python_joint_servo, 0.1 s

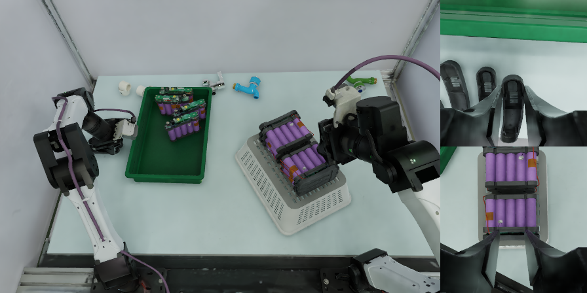R joints 20 60 75 -55 -5 -4, 247 -199 299, 69 35 -63, 45 -89 0, 31. L joints 18 129 105 -70 20 109, 413 417 45, 4 -35 -93, -100 -1 -4, 25. Camera -177 4 963, 54 6 -84, 2 -100 -6
right.servo_j([0.349, 1.040, 1.315, -0.964, -0.093, -0.061])
right.gripper.move(0.031)
left.servo_j([0.319, 2.257, 1.833, -1.230, 0.344, 1.901])
left.gripper.move(0.025)

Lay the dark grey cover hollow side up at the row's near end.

right.gripper.move(0.030)
left.servo_j([0.313, 2.293, 1.832, -1.228, 0.346, 1.904])
left.gripper.move(0.000)
